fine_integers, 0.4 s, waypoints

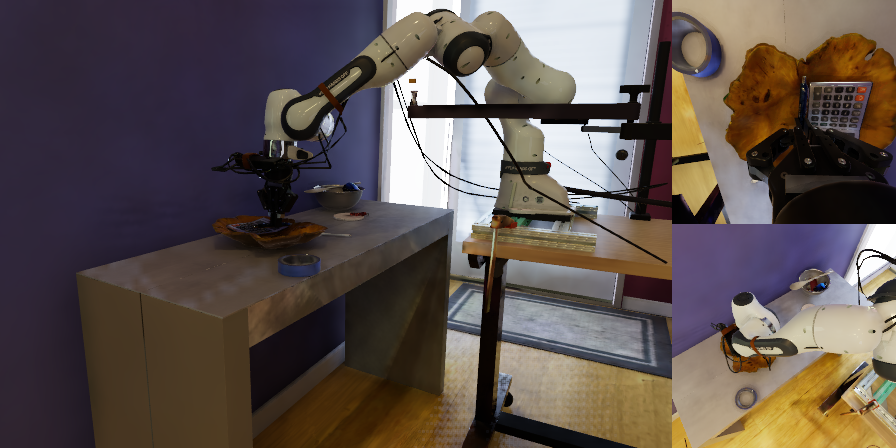R 547 470 60, 2 10 -99, 99 -17 0, 11. Camera -186 1512 336, 46 -86 -22, -88 -47 1
54714,47041,5977,-23498,-19756,-1247,1110

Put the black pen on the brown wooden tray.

54475,46963,6130,-23490,-19859,-1183,2500
